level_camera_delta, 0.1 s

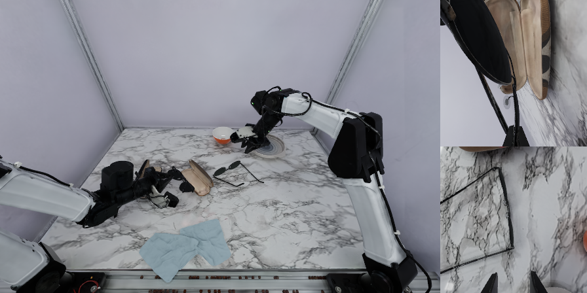R 110 443 520, -44 90 4, -36 -22 91, 29. L -177 483 403, 60 36 72, -38 91 -14, 3. Camera 571, 1 64 77, 100 -1 0

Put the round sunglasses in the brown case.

R499501498499500500499 L500500500500500500497
